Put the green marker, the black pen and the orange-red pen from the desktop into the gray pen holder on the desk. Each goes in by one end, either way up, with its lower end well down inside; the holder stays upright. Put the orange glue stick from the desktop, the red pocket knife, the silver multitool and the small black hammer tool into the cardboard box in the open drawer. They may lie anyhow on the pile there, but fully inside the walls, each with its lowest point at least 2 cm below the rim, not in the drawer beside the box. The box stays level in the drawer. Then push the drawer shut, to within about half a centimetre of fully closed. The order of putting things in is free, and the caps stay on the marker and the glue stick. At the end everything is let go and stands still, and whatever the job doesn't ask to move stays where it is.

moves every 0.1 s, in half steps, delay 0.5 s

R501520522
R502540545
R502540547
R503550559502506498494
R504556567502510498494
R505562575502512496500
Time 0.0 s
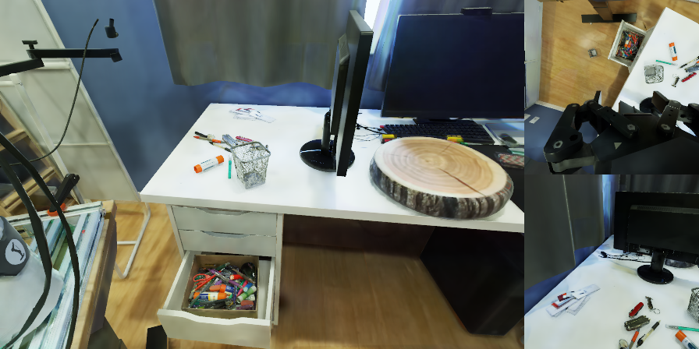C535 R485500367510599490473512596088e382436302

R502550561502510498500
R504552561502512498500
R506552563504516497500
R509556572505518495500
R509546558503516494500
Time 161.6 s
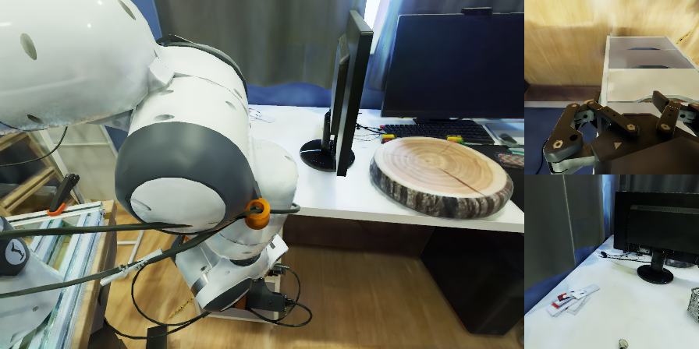C535 R498678371508588546401503512088e484527309

hold
hold
hold
hold
hold
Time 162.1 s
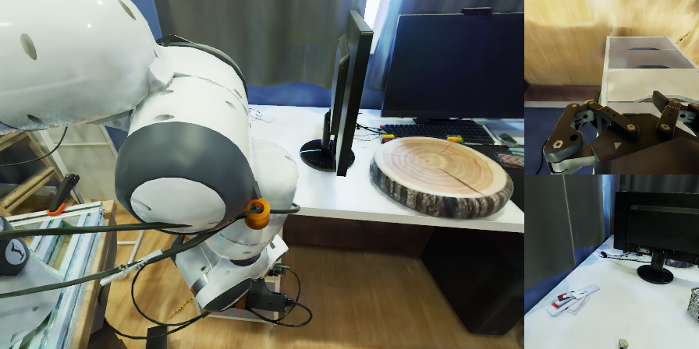C535 R498678371508588546401503512088e484527309

done
